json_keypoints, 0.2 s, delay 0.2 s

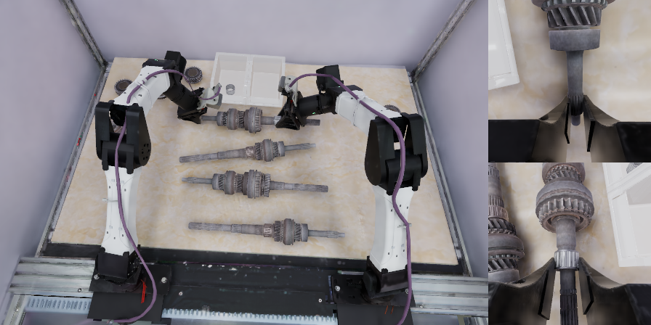R 482 -72 59, 11 86 -49, 99 -13 -1, 31. L 504 187 23, 5 -54 -84, -99 5 -10, 17. Camera -81 16 840, 46 2 -89, 4 -100 0
{"right": {"points": [469.0, -176.2, 118.3, 456.4, -69.2, 59.7, 507.1, -75.7, 59.1]}, "left": {"points": [497.8, 252.7, 123.2, 485.8, 188.4, 20.9, 522.8, 186.4, 24.6]}}

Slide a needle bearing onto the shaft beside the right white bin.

{"right": {"points": [479.9, -144.8, 109.3, 470.2, -36.5, 54.9, 509.9, -40.2, 55.0]}, "left": {"points": [495.8, 249.7, 126.4, 492.8, 185.3, 24.7, 512.7, 184.3, 26.7]}}
